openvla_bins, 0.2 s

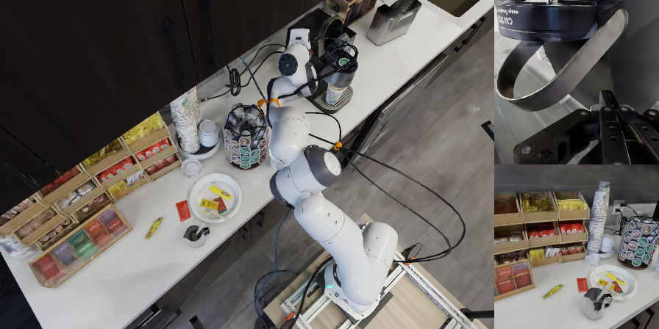R 258 -491 1327, 37 -49 79, -62 50 60, 1. Camera 1344, 0 -44 -90

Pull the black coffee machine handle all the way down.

125 125 129 131 131 126 1
